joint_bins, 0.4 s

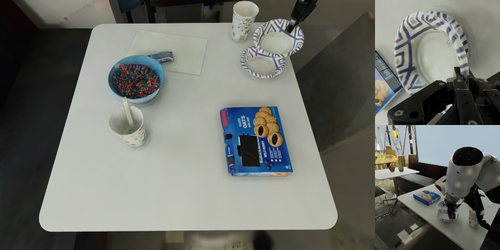R joints 69 26 -43 -137 -35 157 27, 492 154 116, 30 -41 -86, -49 71 -51, 7. Camera 1027 -247 580, -45 5 -89, 13 99 0

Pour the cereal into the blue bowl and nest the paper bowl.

128 128 128 128 128 128 128 21
